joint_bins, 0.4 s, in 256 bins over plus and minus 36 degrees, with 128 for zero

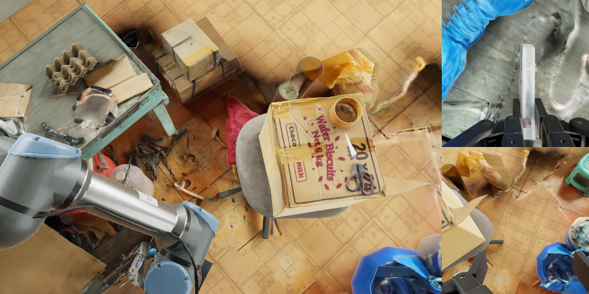R joints -72 -54 -113 -76 83 14, 375 -332 548, 48 2 -88, 3 -100 -1, 87. L joints 4 -137 -93 -40 90 -5, 92 950 26, 0 0 -100, 99 13 0, 16. Camera 181 225 1297, 20 10 -97, 46 -89 0

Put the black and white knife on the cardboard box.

128 128 128 128 128 128 254 128 136 128 119 128 128 0
